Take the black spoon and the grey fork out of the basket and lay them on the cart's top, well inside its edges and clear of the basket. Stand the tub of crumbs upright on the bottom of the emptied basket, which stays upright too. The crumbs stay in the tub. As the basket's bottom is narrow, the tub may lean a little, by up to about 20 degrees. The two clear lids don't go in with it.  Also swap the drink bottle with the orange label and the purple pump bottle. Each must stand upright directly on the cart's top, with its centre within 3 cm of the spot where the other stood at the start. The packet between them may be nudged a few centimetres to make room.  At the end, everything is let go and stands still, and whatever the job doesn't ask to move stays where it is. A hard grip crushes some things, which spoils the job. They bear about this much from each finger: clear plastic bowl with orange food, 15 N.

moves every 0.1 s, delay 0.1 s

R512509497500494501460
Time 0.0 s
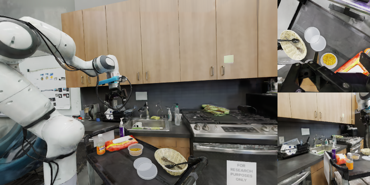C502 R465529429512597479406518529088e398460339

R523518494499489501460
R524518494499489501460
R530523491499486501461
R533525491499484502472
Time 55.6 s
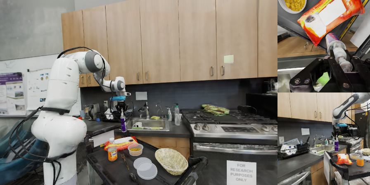C502 R460560510503600501405502532028e428462397

R496505503498499503490
R497503504
R499501505
R501499505
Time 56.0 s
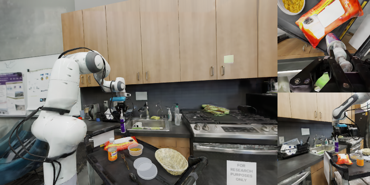C502 R459561510501600499405501531028e429463398

R502498504
R501499502
R501499500
hold
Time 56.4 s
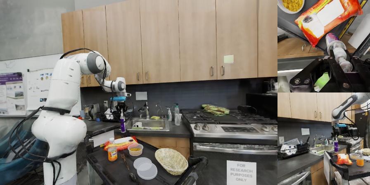C502 R460561511500600499405500531028e429463399

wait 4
R489500487
R480500476
R479500475
R475499467
R472497462
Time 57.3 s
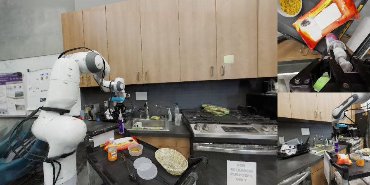C502 R456562509499600498405499530028e428463398

R469498457501501498490
R474498464502502498490
R473499463502502498490
R472499462502502498490
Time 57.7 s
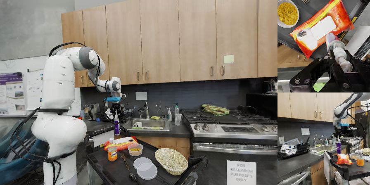C502 R447561499498600496404499528028e424459389

R469500459502502498490
R474500466503503498490
R473499465503503497490
R473499463503503498490
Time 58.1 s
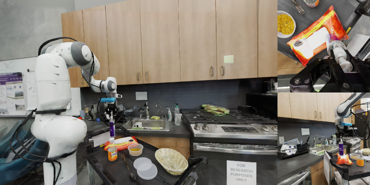C502 R440562490498600494404499528028e420456382

R470499459503503498490
R476499466503502498490
R475499465503502497490
R474499464503503498490
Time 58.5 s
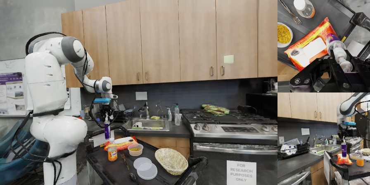C502 R431562480498600493404500528028e414455373

R470500461503503498490
R476500467504503498490
R480511470504502498490
R484524474504503498490
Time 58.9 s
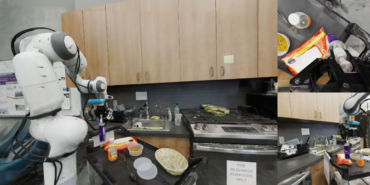C502 R423562471498600493404500528028e410455364

R485533476503503498490
R490527483503503498490
R494526490503502499490
R498522496504502499490
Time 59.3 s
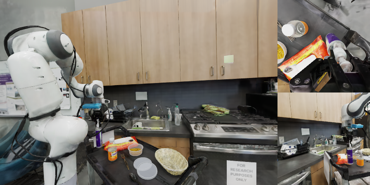C502 R419570465499600492404501528028e409455361

R500522499504502499490
R499522500503502499490
R499520501503502499490
R499517501503502499490
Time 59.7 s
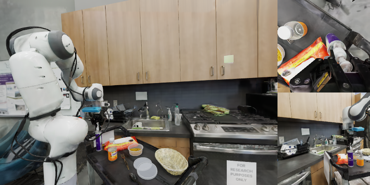C502 R419576464499600493404501529028e409455362

R499515502503502499490
R499513501502502499490
R499512501502502499490
R500512501502502499490
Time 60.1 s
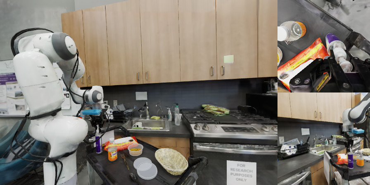C502 R419580464498600493404500529028e410455365

R500510501503502499490
R501507501503502498490
R501504501503502498490
R501502501503502498490
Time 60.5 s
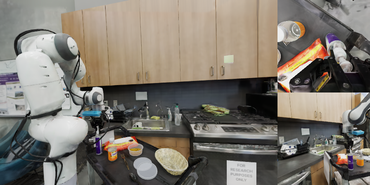C502 R418582464498600493404500529028e411455367

R501502501503502498490
R501502500503502498490
hold
hold
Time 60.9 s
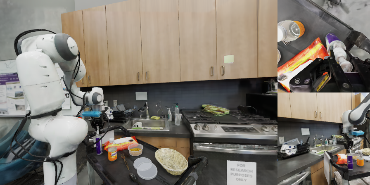C502 R419582465498600495405500530028e411455367

R501499498
R501498499
R501498499
R501498499
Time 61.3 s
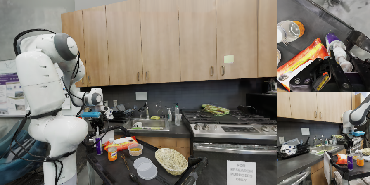C502 R418583464499600496405501530028e410455366

R501498500
hold
hold
hold
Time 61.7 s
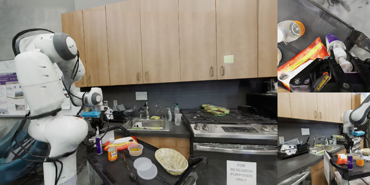C502 R419582464500600497405501530028e410455365

hold
R500500499499500501532
R500500499499500500532
R500500499499500500532
R499501499499500500523
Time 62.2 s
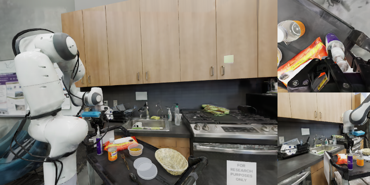C502 R419582464500600497405501531037e410455365

R499501499499500501513
hold
hold
hold
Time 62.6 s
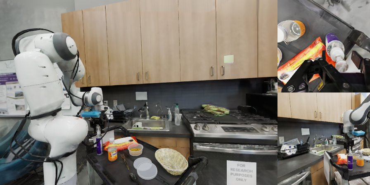C502 R419582464500600497405501531060e410455365

hold
hold
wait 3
R499484502
R499468502
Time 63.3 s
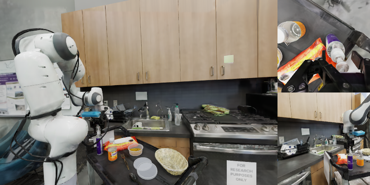C502 R419582464500600496405501531060e410455365

R502446500501499500500
R505429498
R517442488503499499500
R528462480504499499500
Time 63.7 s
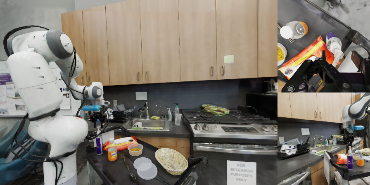C502 R420569464499600495405501531060e409455359

R537483472503500500500
R532497475
R535504473
R537506472
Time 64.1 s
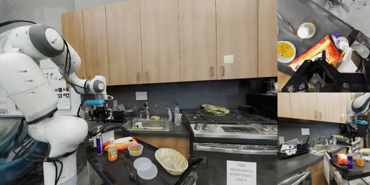C502 R428562459498600497405499531060e407456350

R541506470501499497500
R537505474502499497500
R532508476502499497500
R527510480502499497500
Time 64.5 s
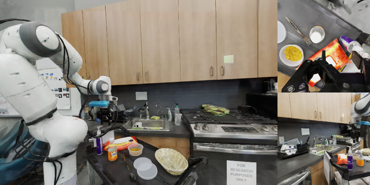C502 R438563453497600497405498531060e407457346

R525512483502499496500
R523512487503499496500
R521511489503499496500
R519509491503499496500
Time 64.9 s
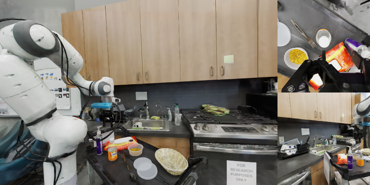C502 R443566448496600497405497531060e406457345

R517508492503499496500
R516507493503499496500
R516507493502499496500
R516506493502499496500
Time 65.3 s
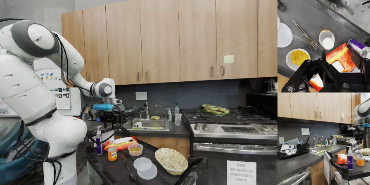C502 R445568446496600497405497531060e406457345

R515505494502499496500
R513504496503499496500
R511503497503499496500
R510502497502499496500
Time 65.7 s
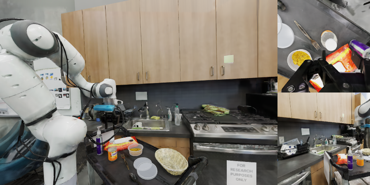C502 R447569445496600497405497531060e406457345

R509502497502499496500
R509501498502499496500
R507501498502500497500
R505501498
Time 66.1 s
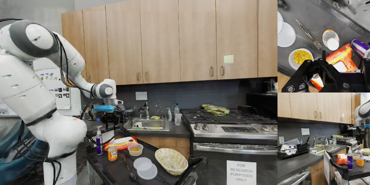C502 R448570445498600498405499530060e406457344

R502500499
hold
hold
hold
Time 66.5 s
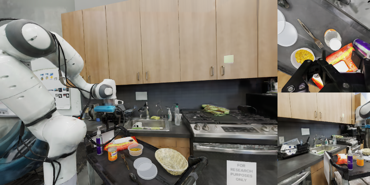C502 R449570444500600499405500530060e405458343

hold
hold
hold
R500511502
R499522503
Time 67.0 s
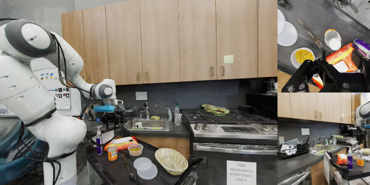C502 R449570445500600500405500530060e405458344

R498536504500500499500
R497546504
R497547503
R498544502
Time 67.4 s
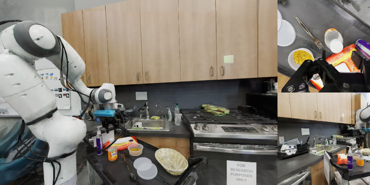C502 R449578445501600501404501529060e407457348

R499534501
R500526501
R500516501
R500509501
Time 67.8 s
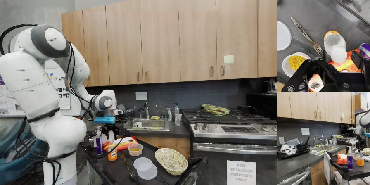C502 R449588445501600500404501529060e410455355

R500504502
R500502501
R500502501499502500460
R500502501499501500460
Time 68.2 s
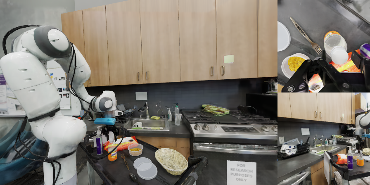C502 R449589445501600500404501529060e411455357

R500502501499501500460
R500501502500501500460
R500500502500500500464
R500500502500500500466
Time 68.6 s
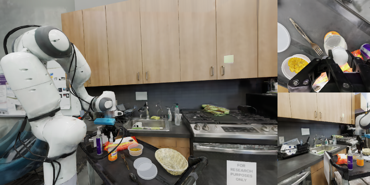C502 R448590445501600500405501530034e411455357

R500500501500500500466
R500500501500500500466
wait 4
R499491498
R498482496
R498467496
R497454494
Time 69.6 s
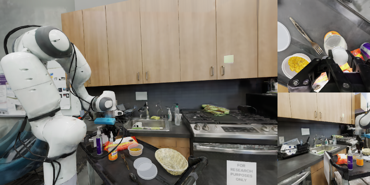C502 R449589446501600500405501531034e411455357

R497442494
R497436494
R496451493
R496468492
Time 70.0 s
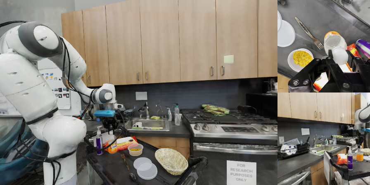C502 R449575446501600500405501531034e407456348

R496484492
R496493492
R496496493
R496496493
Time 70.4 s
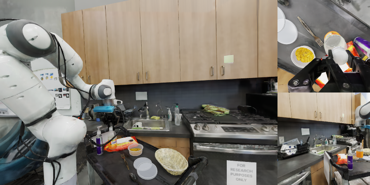C502 R449570446502600501405502531034e405458344

R497496494
R497496496
R498497498
R498498499
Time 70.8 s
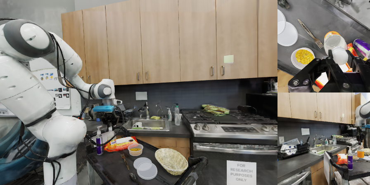C502 R448569444501600499405502531034e404458343

hold
R498502500
R498502500
R498503500
